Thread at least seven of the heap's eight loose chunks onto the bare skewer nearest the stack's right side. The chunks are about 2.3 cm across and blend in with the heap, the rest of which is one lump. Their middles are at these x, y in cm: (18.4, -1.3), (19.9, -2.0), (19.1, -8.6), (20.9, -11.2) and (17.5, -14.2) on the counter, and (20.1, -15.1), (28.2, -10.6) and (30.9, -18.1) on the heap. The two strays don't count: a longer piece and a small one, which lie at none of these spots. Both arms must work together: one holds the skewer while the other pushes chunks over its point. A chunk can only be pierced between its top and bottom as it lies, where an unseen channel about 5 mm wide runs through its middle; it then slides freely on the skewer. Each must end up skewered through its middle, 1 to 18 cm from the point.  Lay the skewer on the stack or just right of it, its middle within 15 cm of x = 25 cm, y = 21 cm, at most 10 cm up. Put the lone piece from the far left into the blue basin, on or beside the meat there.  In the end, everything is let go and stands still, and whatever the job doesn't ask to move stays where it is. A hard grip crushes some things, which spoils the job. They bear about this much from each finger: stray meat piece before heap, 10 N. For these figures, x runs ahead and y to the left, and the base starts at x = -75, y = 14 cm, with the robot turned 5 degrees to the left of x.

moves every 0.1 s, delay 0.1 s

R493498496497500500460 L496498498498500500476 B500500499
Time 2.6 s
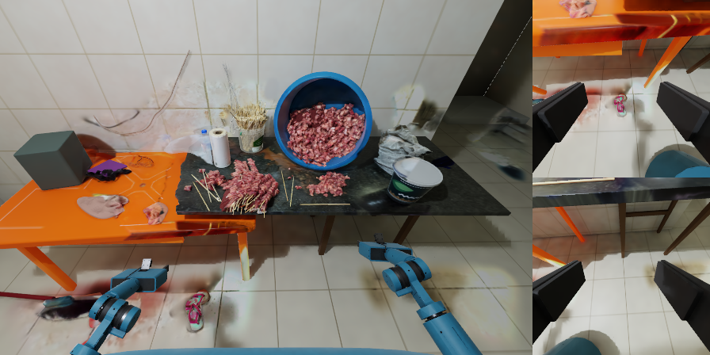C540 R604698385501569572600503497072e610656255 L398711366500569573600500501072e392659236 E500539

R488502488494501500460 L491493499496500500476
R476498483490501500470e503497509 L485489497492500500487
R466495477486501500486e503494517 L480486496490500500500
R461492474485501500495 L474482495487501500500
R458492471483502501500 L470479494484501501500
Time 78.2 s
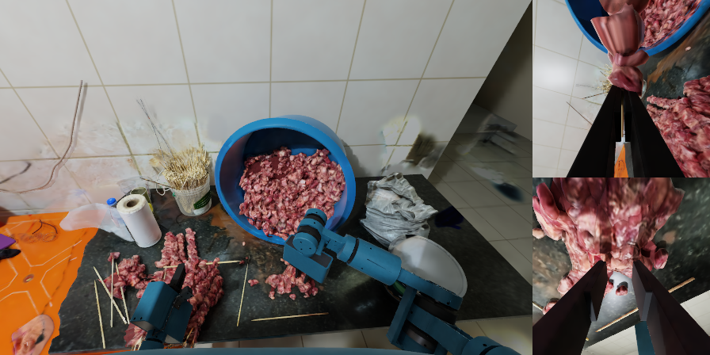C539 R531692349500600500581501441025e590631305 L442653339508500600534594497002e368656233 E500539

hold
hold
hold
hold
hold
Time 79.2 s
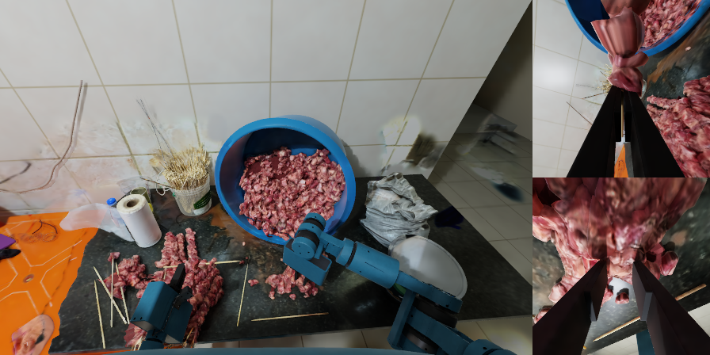C539 R530697349499600501581501441025e590632304 L442653339508500600534594497002e368656233 E500539

R500509500
R500505500500500500484
R500501499500500500484
R500500499500500500492
R500500500500500500493
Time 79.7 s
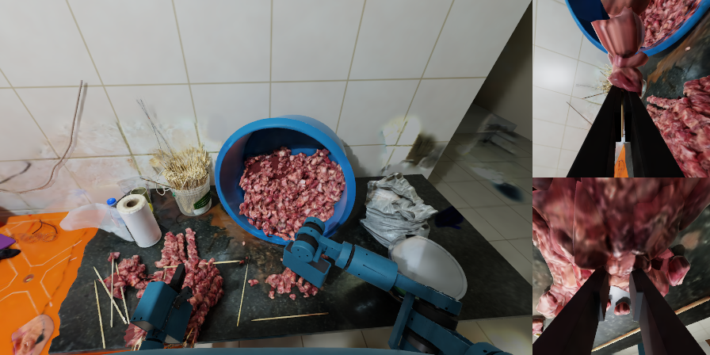C539 R531700349499600500580501441017e590633303 L442653339508500600534594497002e368656233 E500539

R500500500500500500493
R500490500
R500480500
R494465496502498505490
R489453492505496511490
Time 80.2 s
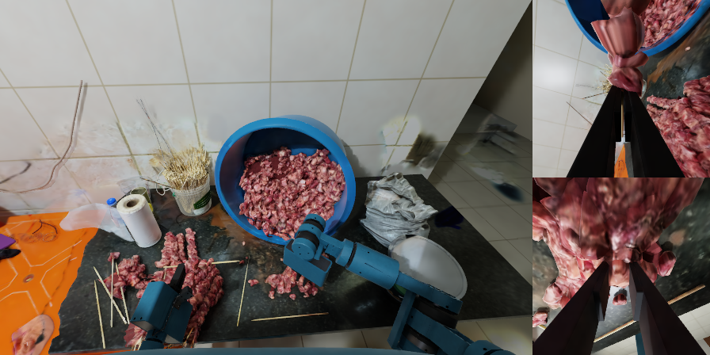C539 R530695348499600501581501441017e592633303 L442653339508500600534594497002e368656233 E500539

R481453485509492521490
R474456479511488529490
R473460475511488530490
R473460475511489530490
R473460474511488531490
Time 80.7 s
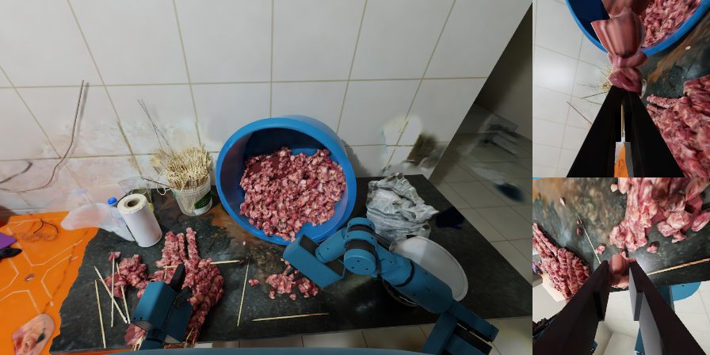C539 R517669339453587514578548461017e607641292 L442653339508500600534594497002e368656233 E500539

R475460474511488530490
R475461474511489529490
R474460474511489530490e508519455
R475467484508491524490e496513472
R474472494506493517490
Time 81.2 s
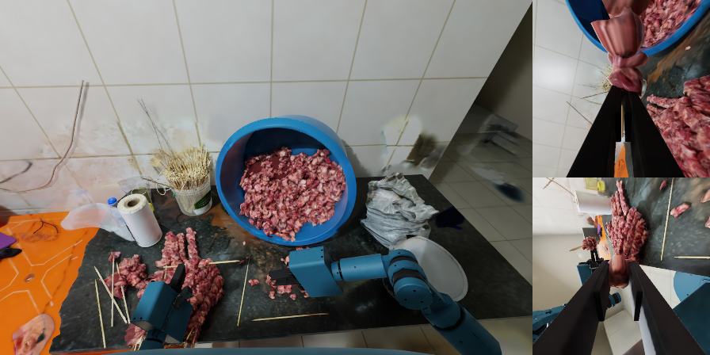C539 R502647325411544513544590492017e616651272 L443653339508500600534594497002e368656233 E500539

R478483502503496509490
R484495506
R488500505
R490502502
R494501501
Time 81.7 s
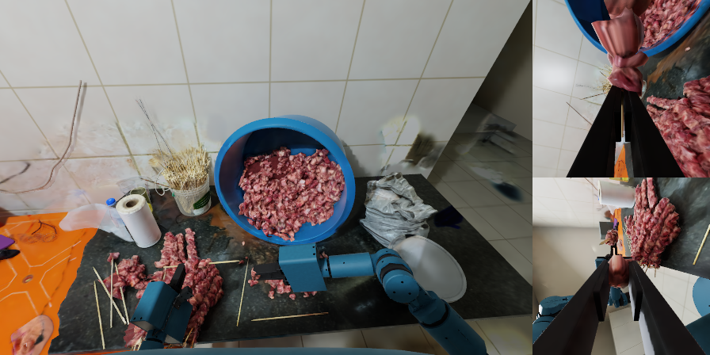C539 R493641326406533509533594497017e611652271 L442653339508500600534594497002e368656233 E500539

Re495502497
Re497502497
hold
hold
hold
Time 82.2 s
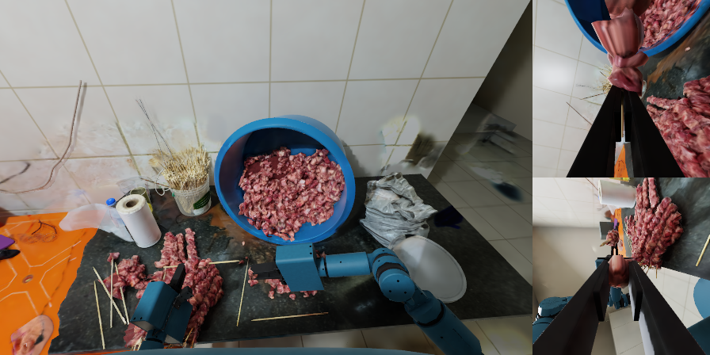C539 R492641326406533509533594498017e609652272 L442653339508500600534594497002e368656233 E500539

R497495505
R493490511500501500490
R489488513
R487490512
R485497508
R484502503
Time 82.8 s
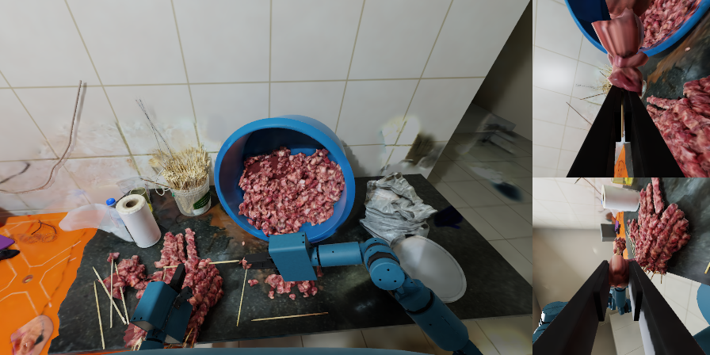C539 R487637332406533510533594497017e604650277 L442653339508500600534594497002e368656233 E500539

R479506502
R475509502e478501498
R477507501e481501498
R482504501
R491503501
